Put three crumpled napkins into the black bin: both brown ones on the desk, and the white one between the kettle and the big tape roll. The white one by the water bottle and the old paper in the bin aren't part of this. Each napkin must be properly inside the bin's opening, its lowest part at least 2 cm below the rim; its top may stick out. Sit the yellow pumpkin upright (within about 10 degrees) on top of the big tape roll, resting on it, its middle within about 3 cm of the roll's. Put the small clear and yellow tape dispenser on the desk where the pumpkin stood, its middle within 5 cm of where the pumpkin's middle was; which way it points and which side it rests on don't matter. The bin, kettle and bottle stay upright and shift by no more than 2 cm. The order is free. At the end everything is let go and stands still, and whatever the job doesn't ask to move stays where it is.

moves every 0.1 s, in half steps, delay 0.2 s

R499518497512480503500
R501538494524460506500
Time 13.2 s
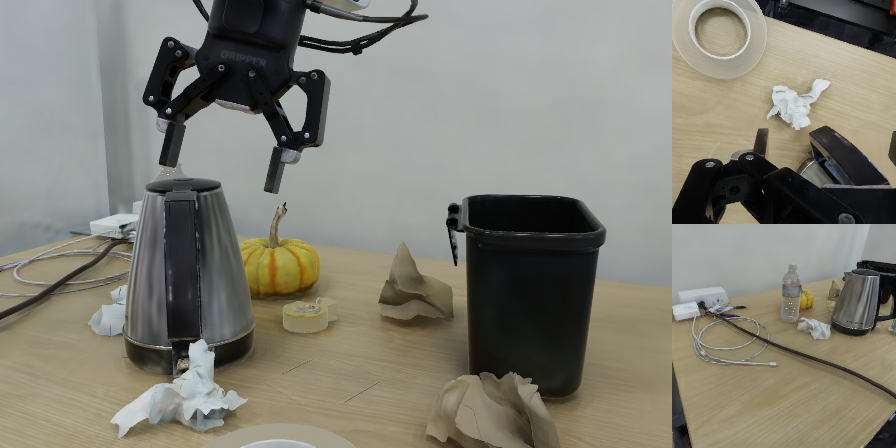C512 R475525393475595481405479522088e419421318

R498556490534444506500
R496562485540436509500
R489562484544432508500
R487556485547430507500
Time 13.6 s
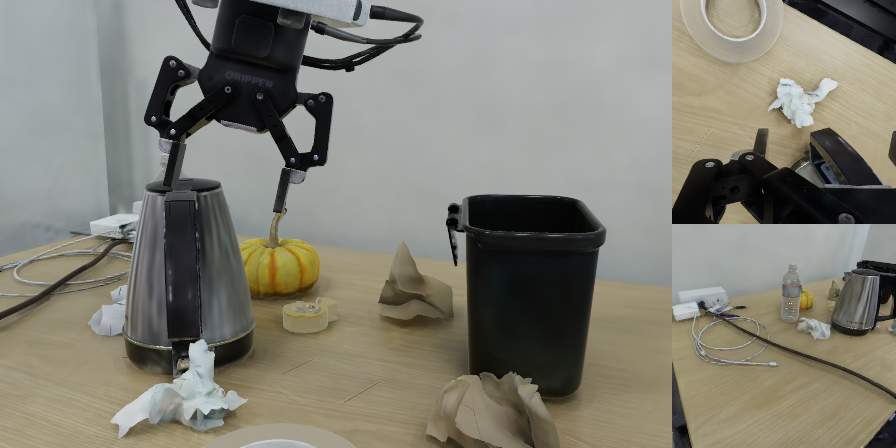C512 R477532392477596486403476497088e419421317

R486554487549430504500
R488554488548430501500
R488554493546430498500
R487554494547430497500
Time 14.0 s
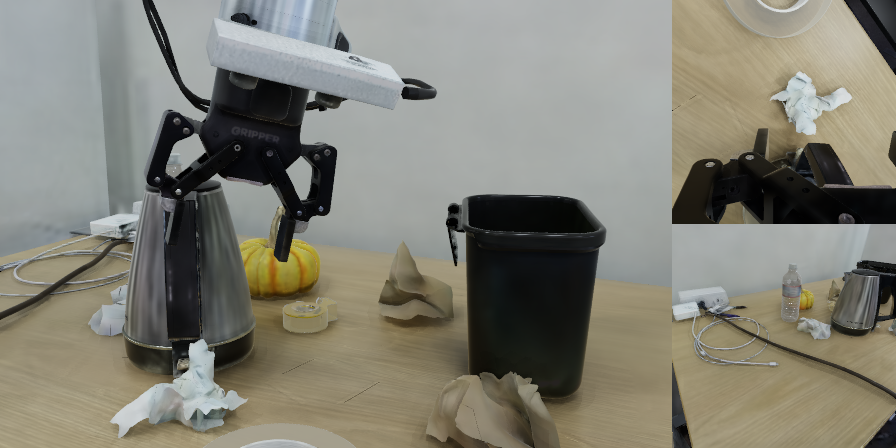C512 R477542390477597498411478459088e419421315

R485552500546430494500
R483552504546430494500
R485534504533452495500
R489516504521472496500
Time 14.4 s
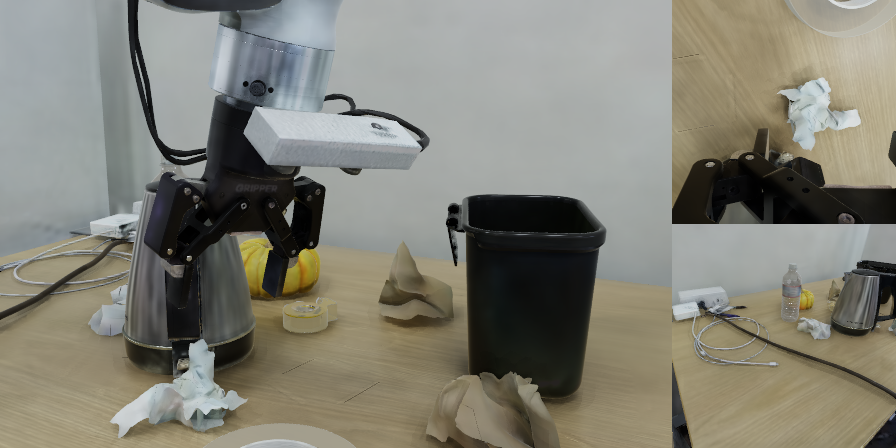C512 R477552389478597510432492427088e420421313

R495502507513486499500
R496494509509494500500
R499494508509496500500
R499494506509498500500
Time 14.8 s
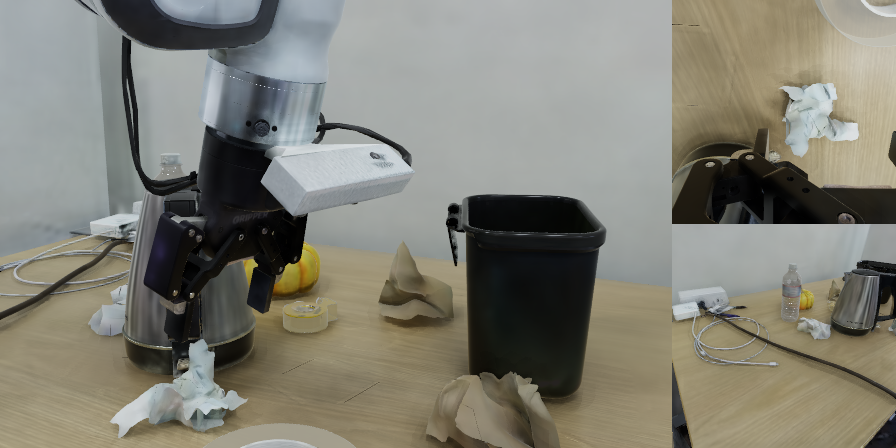C512 R476554389477597513441497420088e421421313

R498494506506500501500
R495494502
R496494500
R496496500
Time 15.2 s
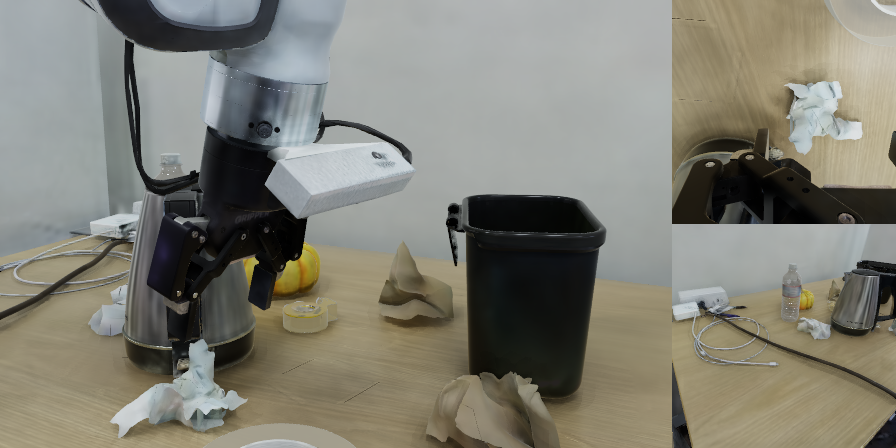C512 R476554389478596515441499419088e421421312

hold
hold
hold
hold
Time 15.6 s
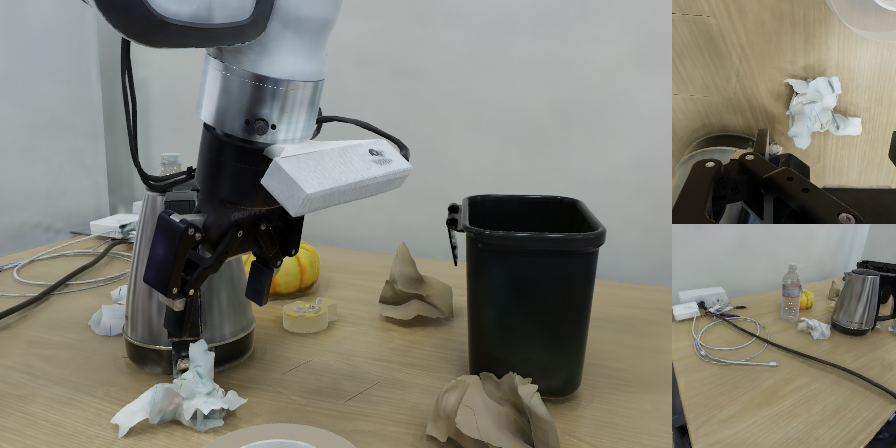C512 R475553389477596516441500419088e421421311

hold
R496530505
R492558508
R490576509
R496570505
R499566502494498498500
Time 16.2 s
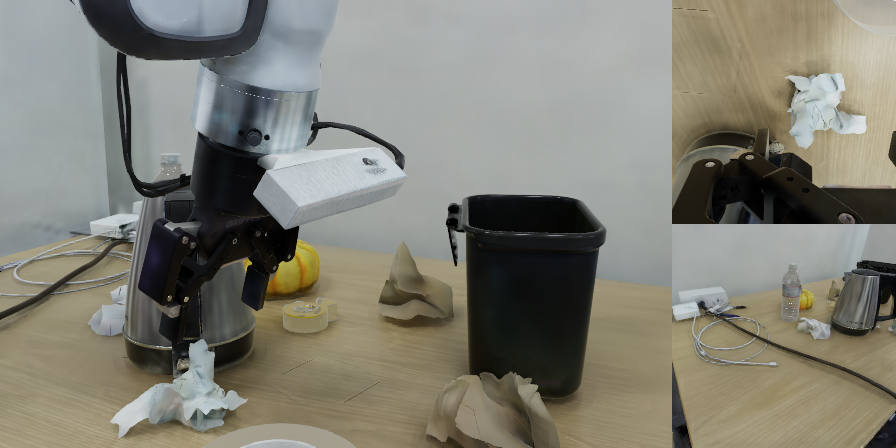C512 R473557391477595519440502420088e422421314

R502558505
R502552505
R503546503
R504540502
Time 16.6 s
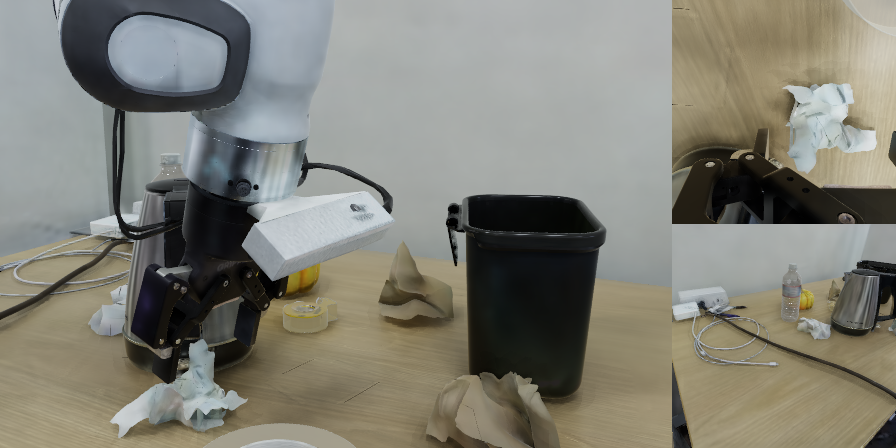C512 R472565392477596518440501420088e424422321

R504534502
R505532504
R505530504
R505528504
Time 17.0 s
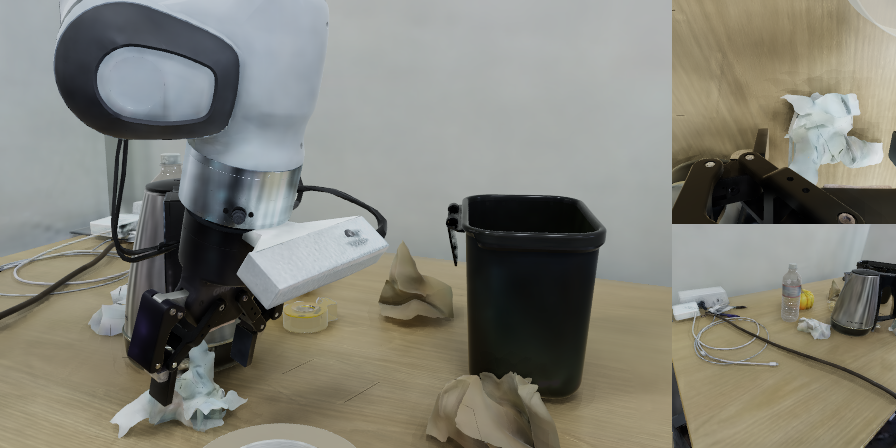C512 R471570392477596518440501420088e425422327

R505526504
R507520505496498498460
R508514508496498498460
R508510508496498498460
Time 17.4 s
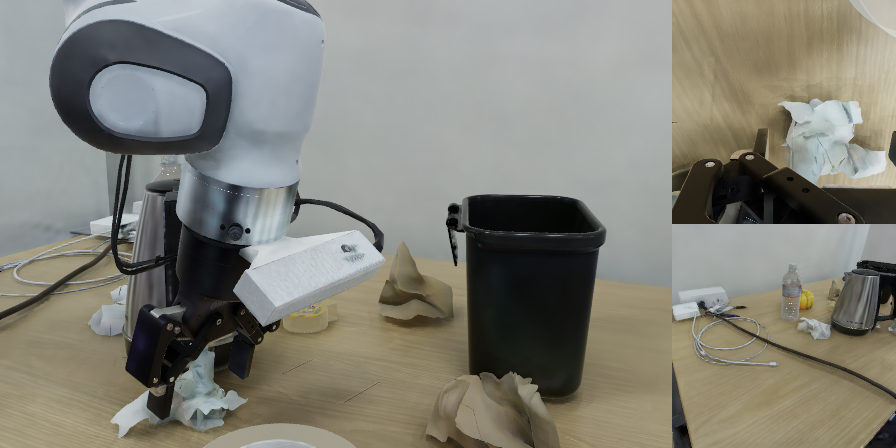C512 R470572392477596518440501420084e425423329

R509508508498498499460
R509508508498498499460
R509508508498498499460
R508508508497498501460
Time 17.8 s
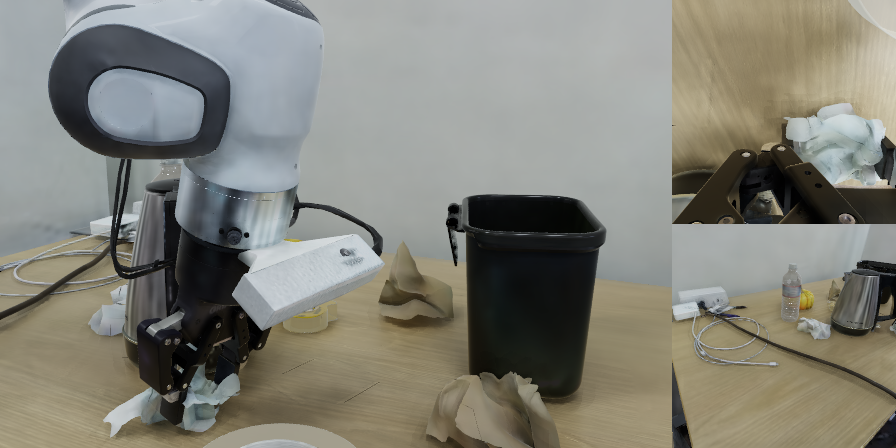C512 R470573392478596518440501420047e425423331

R505508504496498500461
R502508501497498501462
R499506497497498501462
R496506494
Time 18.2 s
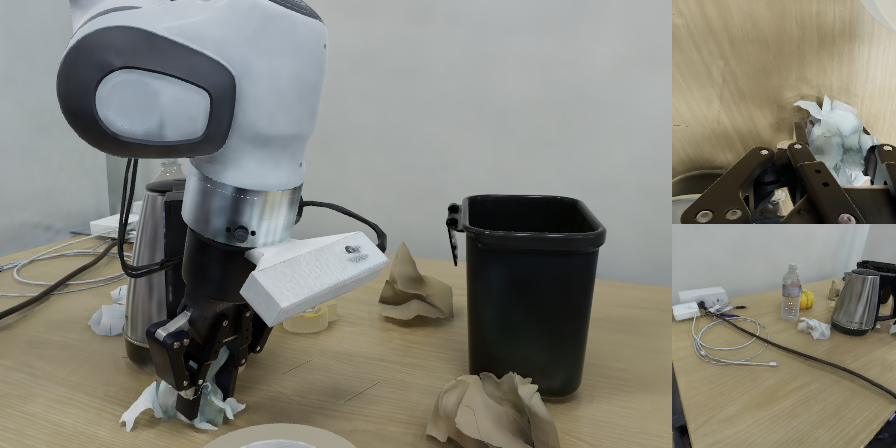C512 R472573393478596517441501420038e425423332

R497506492
R497506492
R497506492
R497506492
R497506492
R497506492
R497506492
R497506492
R497506492
R497506492
R497506492
R497506492
R497506492
R497506492
R497506492
R497506492
R495484481
R495462467497498501490
R468444427495494496490
R440428393497492492490
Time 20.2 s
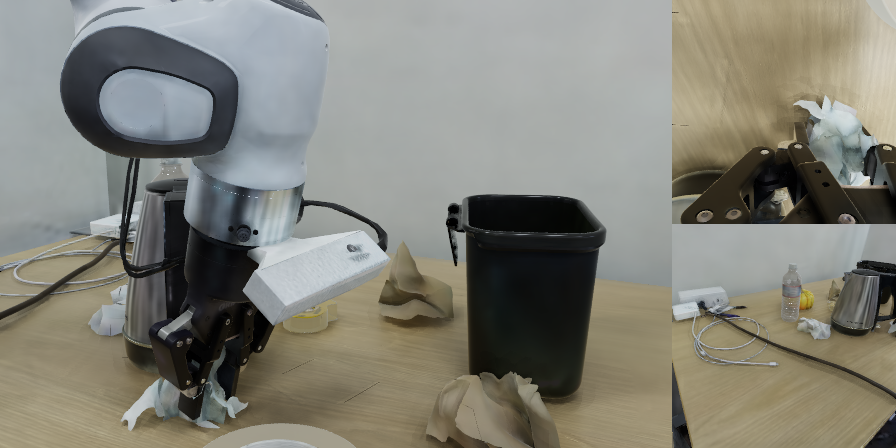C512 R472573393479596516442501418037e425423329

R432382401500492491490
R435340424505490489490
R471310472506490485490
R506300502505490483490
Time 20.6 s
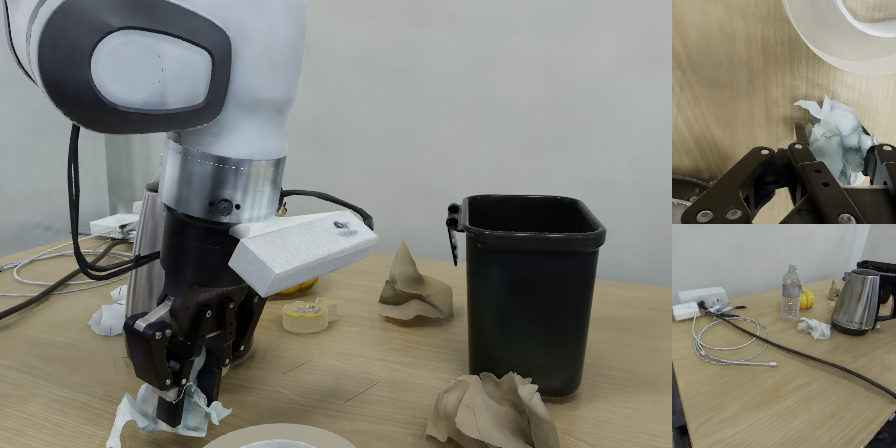C512 R468564380481598506449496414037e420422313

R536312527502490481490
R560328542495490481490
R582346553491490481490
R596362561486490483490
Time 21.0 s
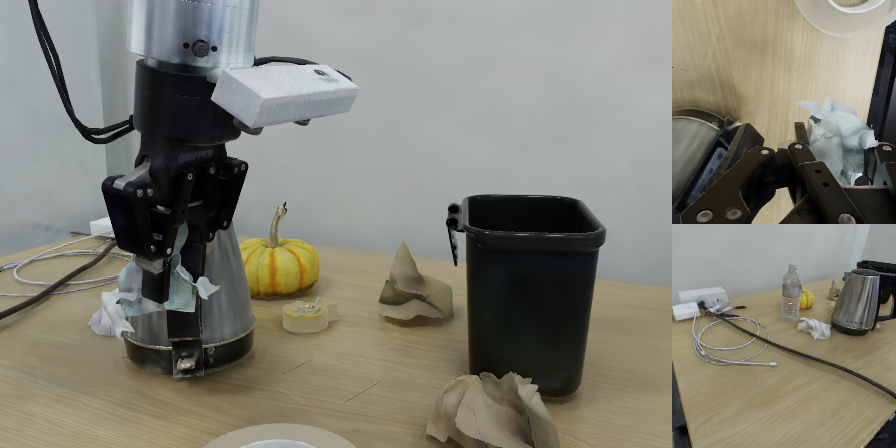C512 R471536384488599509456503410037e410423294

R609376569483488484490
R620388576483486484490
R633402580484490487490
R643412582487492490490
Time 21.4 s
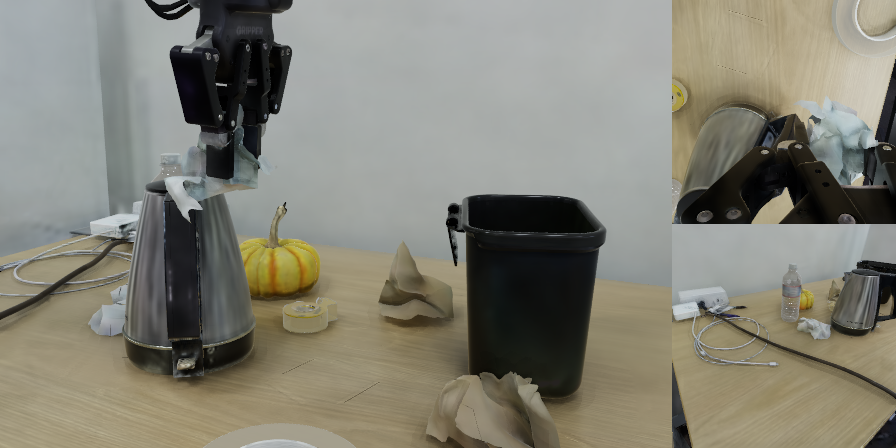C512 R484517394496600506462504408037e412422301

R655426580489496495490
R663436582492500499490
R670458581493502501490
R675474578494502499490
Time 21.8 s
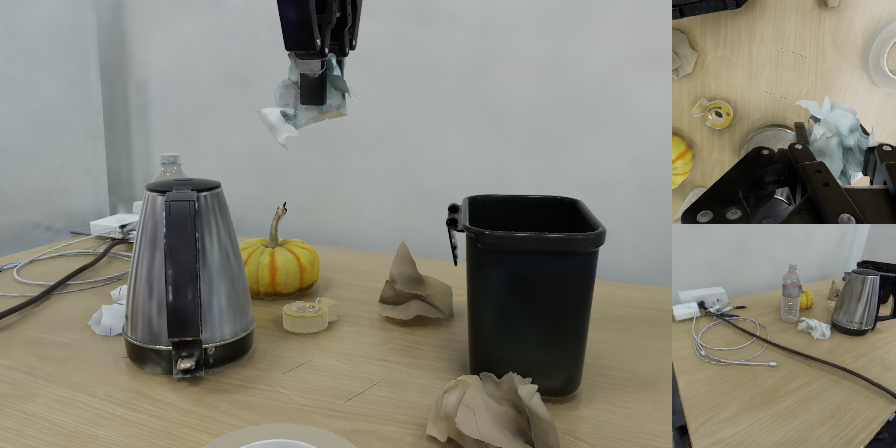C512 R503505407500600503465503406037e421422319

R680504567494500499490
R683526556494500499490
R672554536494502499490
R660572519494502499490
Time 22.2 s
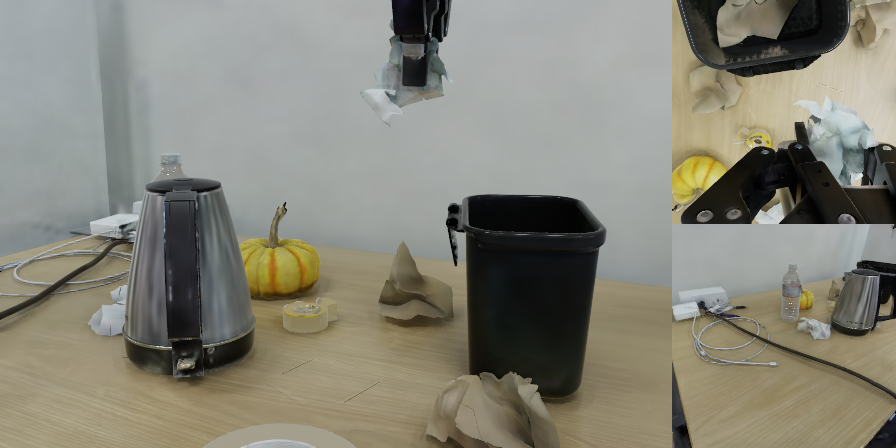C512 R526506418499600503466502406037e433428340

R624572506494502499490
R596562496
R559528495
R537498496
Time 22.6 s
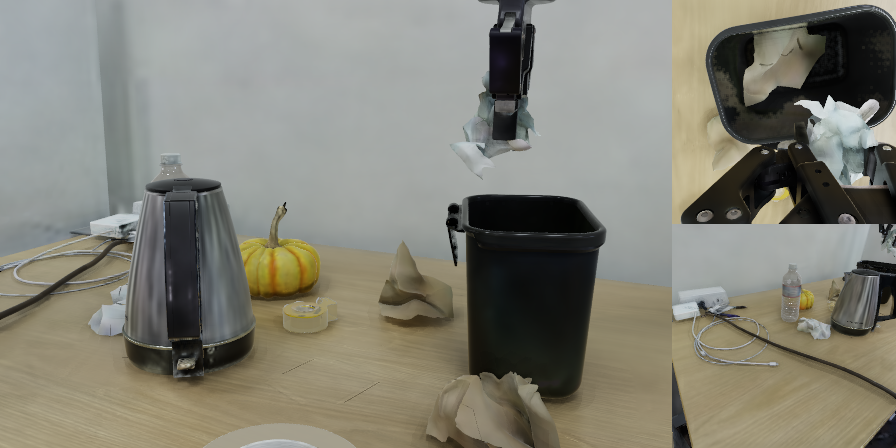C512 R545521421498600500466499406037e445439354

R520476498
R512468497
R509468493
R508474491
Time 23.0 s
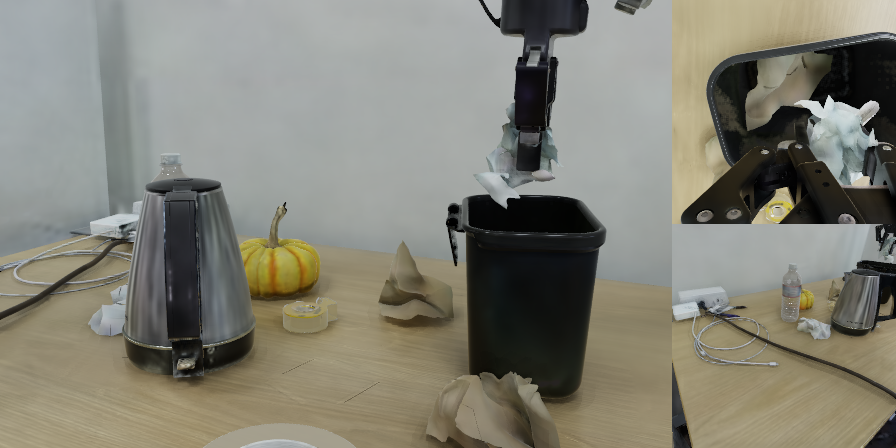C512 R548524421499600499466499406037e448443357

R506478487
R503484488
R498490490
R495494496
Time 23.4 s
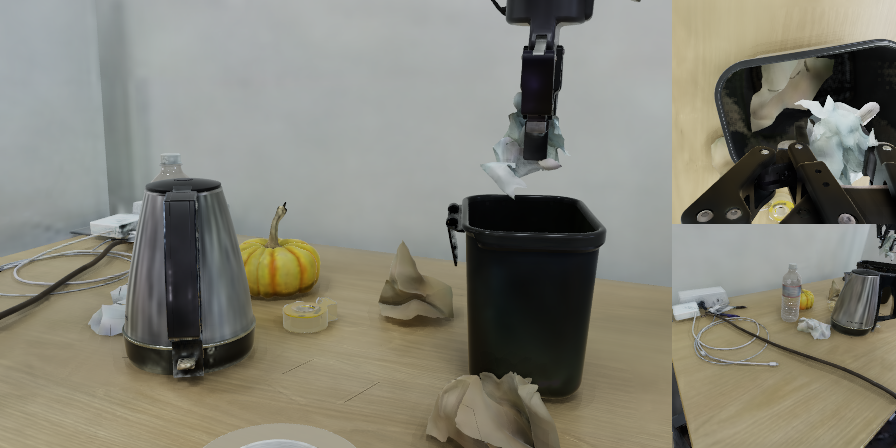C512 R550521421500600500465500406037e449443357

R494498498
R496500500
R496502500
R496502500
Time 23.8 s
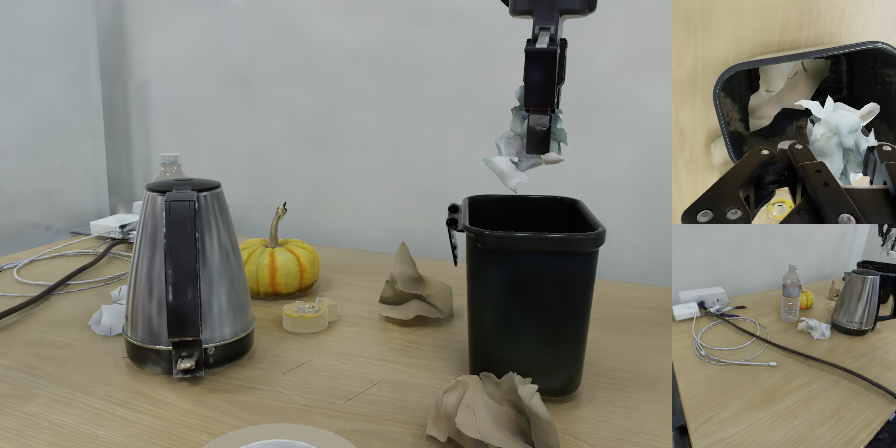C512 R550520420499600500465500406037e449442357

R496502500
R496502500
R496502498
R496502498
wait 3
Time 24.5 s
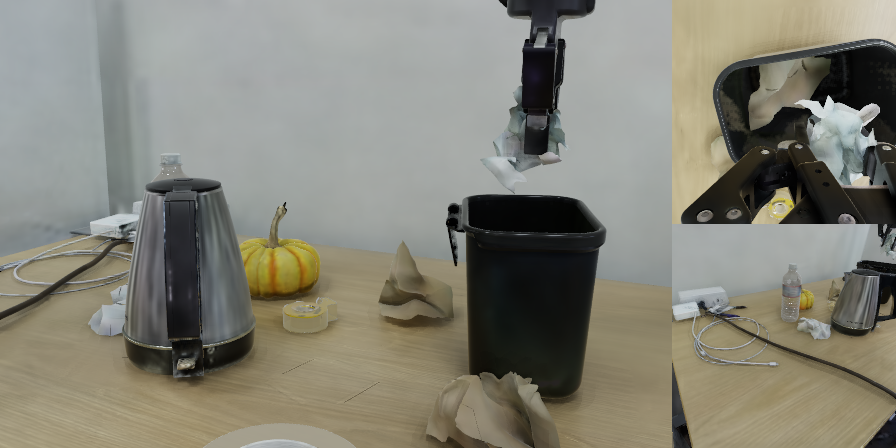C512 R549520420499600500465499406037e448442357

hold
hold
hold
hold
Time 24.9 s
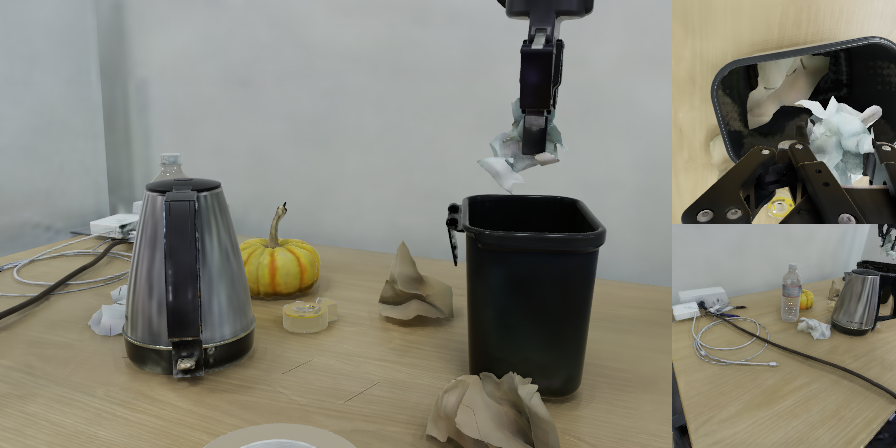C512 R549520420499600500465499406037e448442356

R504502500
R504502502
R504502502
R504500502
R504500500
R504502500
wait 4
R504530500
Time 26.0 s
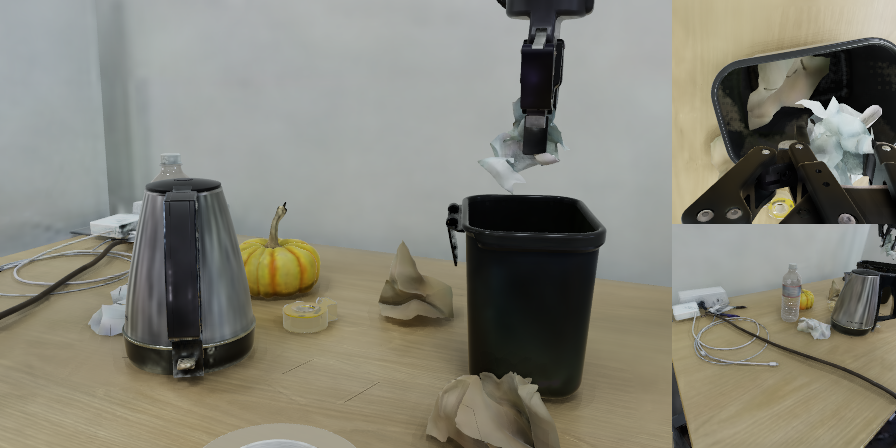C512 R549520420499600500465500406036e448442357

R506560501
R506576501
R504592502
R502598505
R499590508
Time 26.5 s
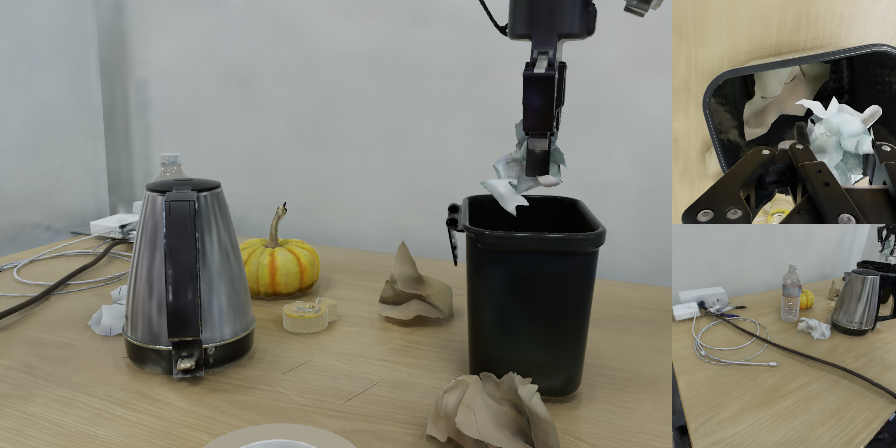C512 R550529419500600499464499407036e449443358

R498590510
R497588512506498502490
R499582513506498502490
R499560513507498503490
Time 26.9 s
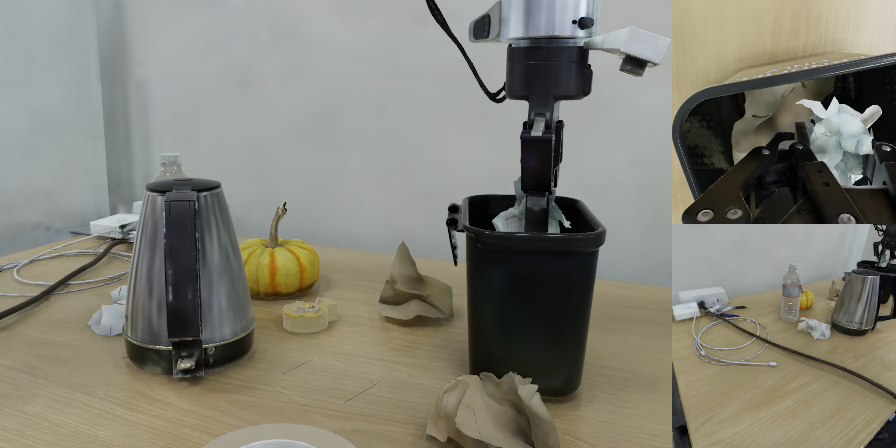C512 R550542418501600497464498407036e450446360

R499552513507498505490
R499544513507496505490
R502540512507496505490
R502538512507496503490
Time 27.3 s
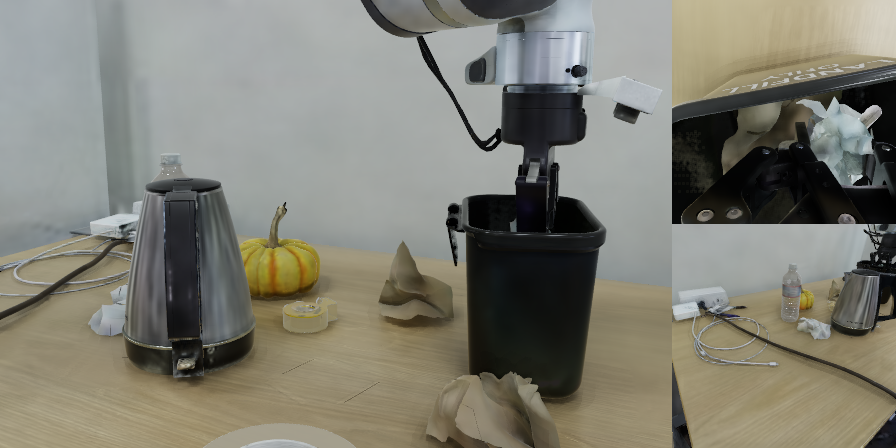C512 R550550418501600497463497407036e451448362

R502536512507496503490
R502532512507496505490
R502528512508496506490
R503528512508496506490
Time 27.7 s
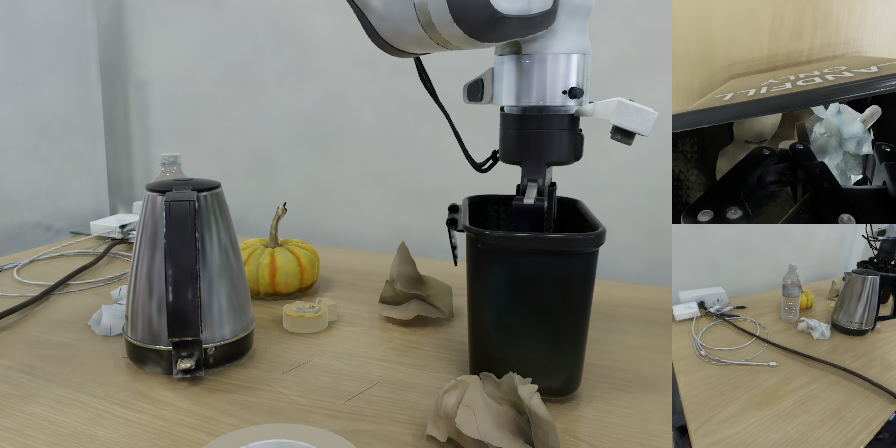C512 R550555418502600496463497407036e451449363

R504528511508496506490
R504524511507496505490
R502518510507496505528
R502512512507496503528
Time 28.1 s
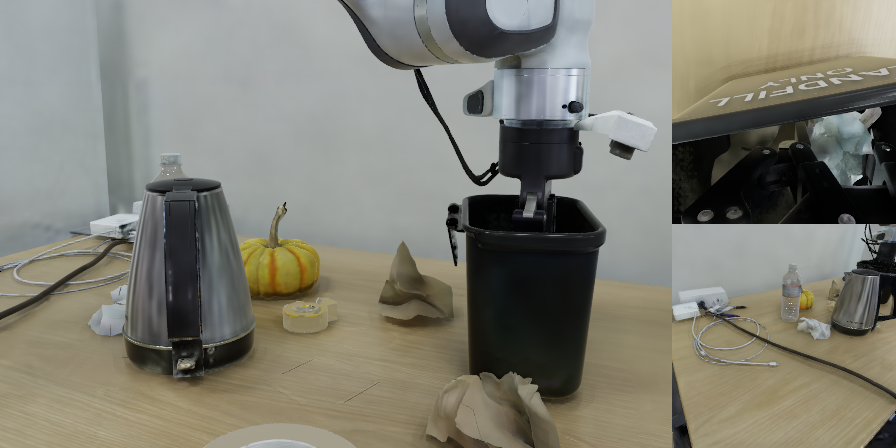C512 R550558418501600497463497407036e452450363

R502508512507496503528
R502508512507496503520
R500506511507496505511
R500506509507498505500
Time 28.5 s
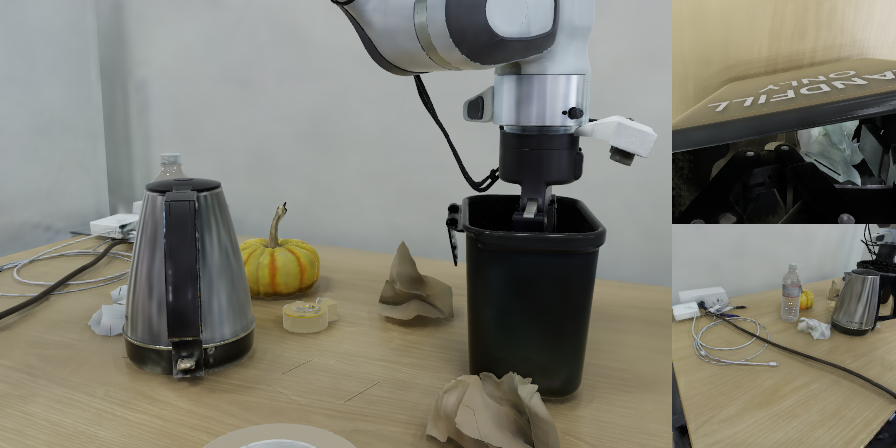C512 R550559419502600497464498407061e452450363

R504504506
R505502504
R505500504
R504500506
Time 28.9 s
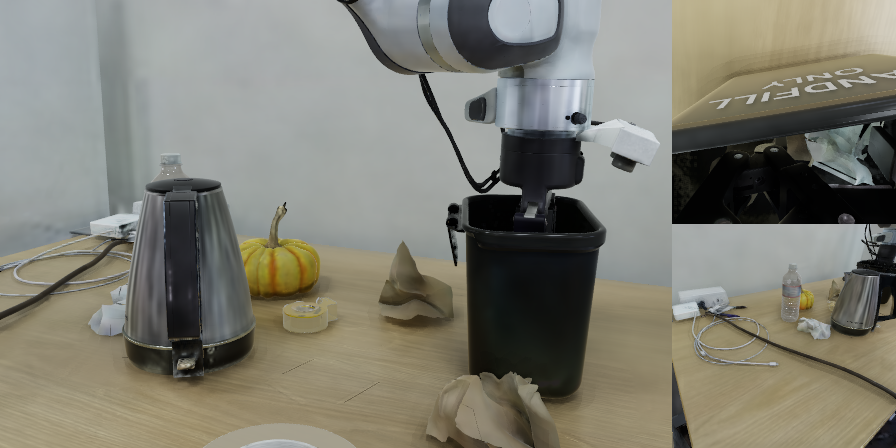C512 R550559419499600500465500406064e453451363

R504500506
R503500503
hold
hold
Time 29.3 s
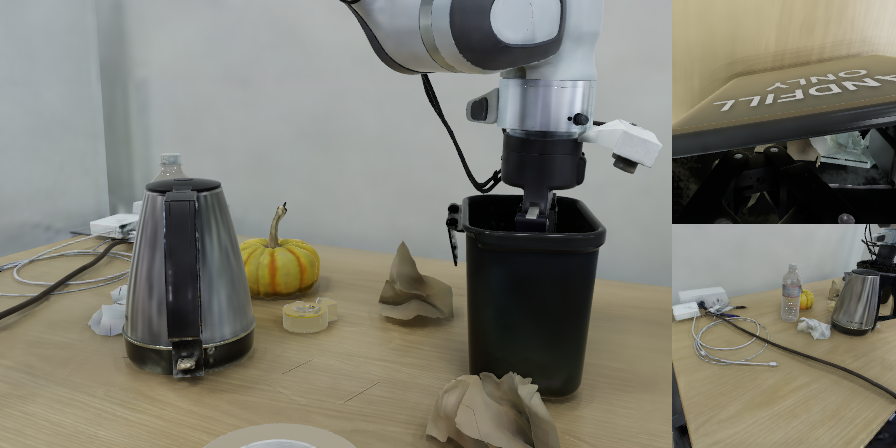C512 R550559420500600500465500406064e453451363

hold
hold
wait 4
R498470499
R498442499
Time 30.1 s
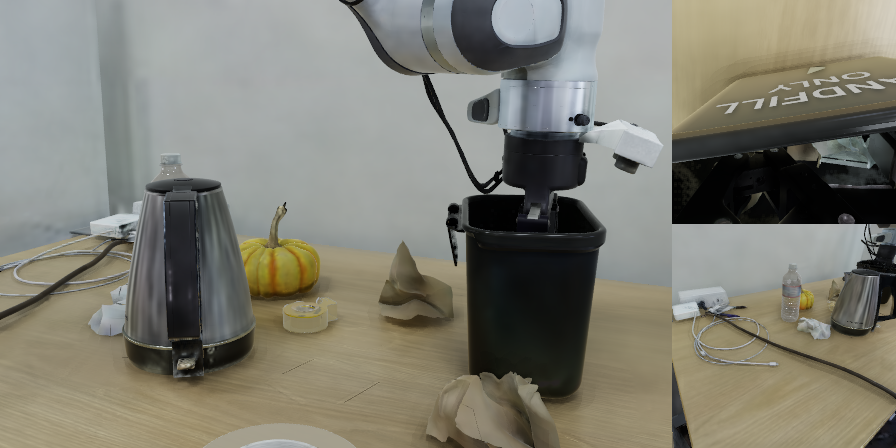C512 R550560420499600500465500406064e454451363

R499396497
R498358495
R492332483499518497500
R488322473497536497500
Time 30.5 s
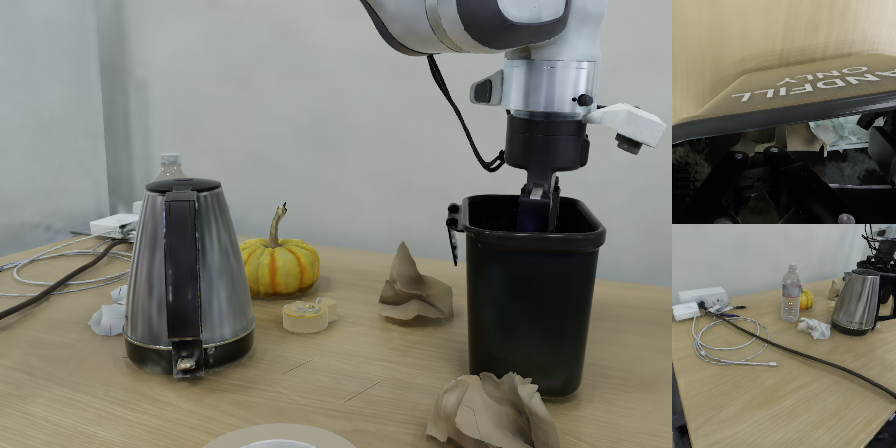C512 R551550422498600501466500406064e453449361

R472346433494554498524
R456374400494564498524
R439430369494570499521
R421476346496574500512
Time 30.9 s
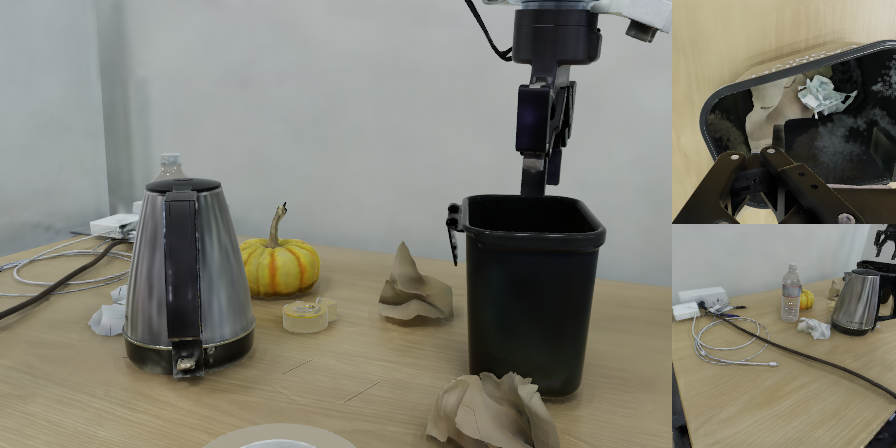C512 R551526417499600502447501415076e448441354

R408528340497574501500
R407562344498574499500
R410598365501574498500
R415622384502572496500
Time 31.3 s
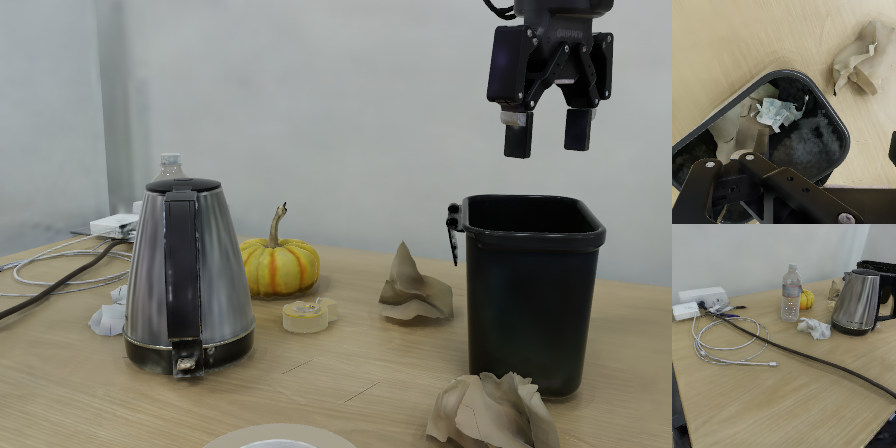C512 R544523395498600499419498441088e441432344

R428636414502568494500
R438642436501564494500
R453622462501546494500
R465602480502528496500
